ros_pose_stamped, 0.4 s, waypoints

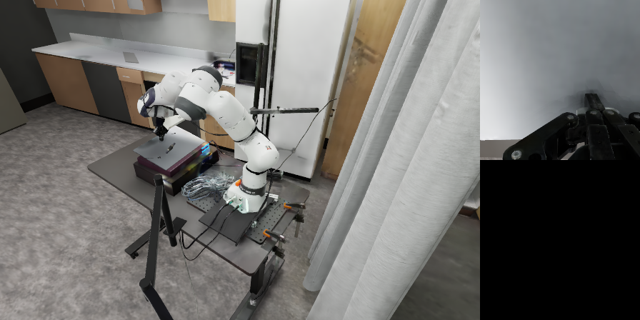R -2 638 181, -5 24 -97, -100 -8 3, 0. Camera -800 -475 956, 67 47 -58, 57 -82 0
pose: {position: {x: -0.0016, y: 0.6383, z: 0.1806}, orientation: {x: -0.727, y: 0.676, z: 0.099, w: 0.071}}
gripper: {position: 0.0000}

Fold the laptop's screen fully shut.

pose: {position: {x: 0.0072, y: 0.6328, z: 0.1408}, orientation: {x: -0.728, y: 0.677, z: 0.078, w: 0.072}}
